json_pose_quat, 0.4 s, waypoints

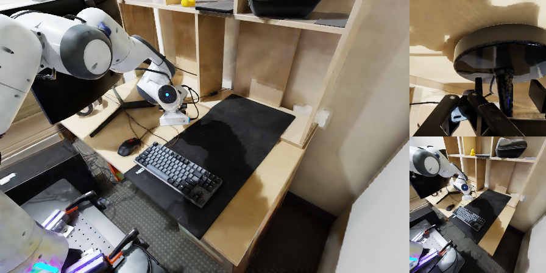R 754 199 42, 55 49 -68, -65 76 1, 60. Camera 104 -475 643, 61 44 -65, 58 -81 -1
{"arm": {"position": [0.754, 0.199, 0.042], "rotation": [0.375, -0.318, 0.859, 0.145], "gripper": 0.060}}

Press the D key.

{"arm": {"position": [0.751, 0.199, 0.044], "rotation": [0.374, -0.321, 0.859, 0.141]}}
